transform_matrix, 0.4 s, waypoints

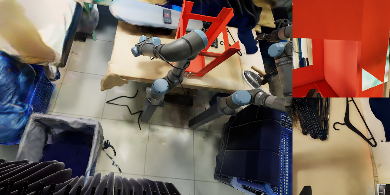R 378 -377 428, 49 0 -87, 0 -100 0, 88. L 384 222 115, 9 -86 -50, -4 50 -87, 87. Camera -532 507 1262, 38 -8 -92, 8 -99 12
right matrix: 0.869 -0.002 0.495 0.378 -0.003 -1.000 0.002 -0.377 0.495 -0.003 -0.869 0.428; gripper: 0.088
left matrix: -0.996 -0.035 0.087 0.384 -0.093 0.500 -0.861 0.222 -0.013 -0.865 -0.501 0.115; gripper: 0.087

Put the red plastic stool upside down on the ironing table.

done
